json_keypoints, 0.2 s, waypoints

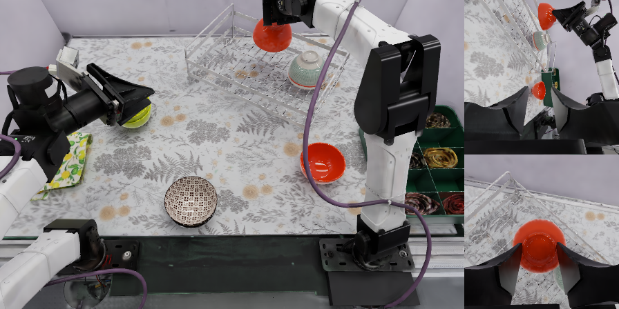R 574 -126 210, 83 19 -52, 21 -98 -2, 54. L 276 172 239, 76 -61 -22, -6 -41 91, 37. Camera -136 -8 706, 50 0 -87, 0 -100 0
{"right": {"points": [474.2, -148.1, 272.6, 566.5, -89.6, 210.9, 581.9, -161.7, 209.7]}, "left": {"points": [184.2, 244.4, 265.4, 274.0, 159.9, 264.7, 277.5, 183.2, 212.9]}}

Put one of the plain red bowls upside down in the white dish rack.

{"right": {"points": [500.7, -139.3, 236.4, 588.3, -103.3, 160.8, 595.2, -135.8, 160.7]}, "left": {"points": [184.2, 244.5, 265.5, 273.8, 159.6, 265.2, 277.5, 183.3, 212.6]}}
